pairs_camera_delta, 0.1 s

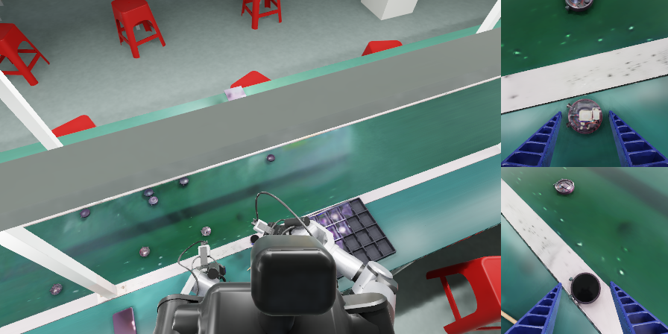R 22 301 1308, -67 17 72, 36 -77 52, 62. L -165 415 1256, -7 7 99, 99 -13 8, 61. Camera 1292, 0 -56 -83

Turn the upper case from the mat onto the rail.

R: position x=+2 y=-5 z=-5 rotation rx=-0.2 ry=+0.2 rz=+0.0 grip=+1 | L: grip=-32
